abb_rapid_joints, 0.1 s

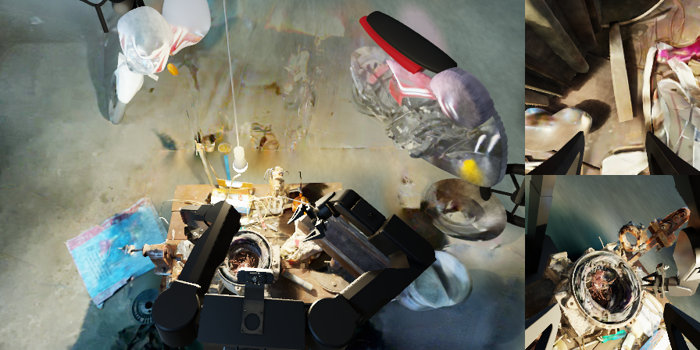R joints -79 51 74 -103 6 68 -58, 324 -132 425, -48 74 -47, 54 67 51, 82. L joints 73 10 126 67 65 33 77, 372 282 96, -52 -27 -81, -39 92 -6, 48. Camera -107 -27 1446, 54 3 -84, 7 -100 1
T_ROB_R: MoveAbsJ [-79.3,50.8,74.1,-103.0,5.6,68.1,-57.6], vmax, fine, tool0;
T_ROB_R: g_MoveTo 82.4;
T_ROB_L: MoveAbsJ [72.7,9.5,125.7,67.5,65.2,32.7,77.0], vmax, fine, tool0;
T_ROB_L: g_MoveTo 47.9;

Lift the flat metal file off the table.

T_ROB_R: g_MoveTo 83.7;
T_ROB_L: MoveAbsJ [71.5,9.7,125.6,68.0,65.0,32.8,76.5], vmax, fine, tool0;
T_ROB_L: g_MoveTo 47.3;
